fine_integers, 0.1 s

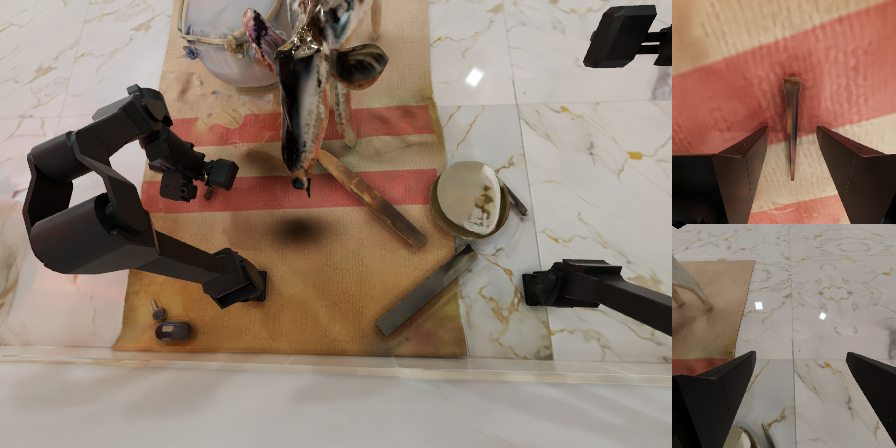R 352 -310 274, 75 -1 -67, -1 -100 0, 86. L 247 424 19, -2 -1 -100, 26 97 -1, 44. Camera 5 80 619, 22 7 -97, 1 -100 -6
35242,-31028,27404,28635,-182,12821,8600,24749,42399,1883,-4018,-30937,135,4439

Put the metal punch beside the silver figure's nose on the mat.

35250,-31010,27432,28639,-175,12835,8600,24833,42422,1406,-3965,-30936,145,4518
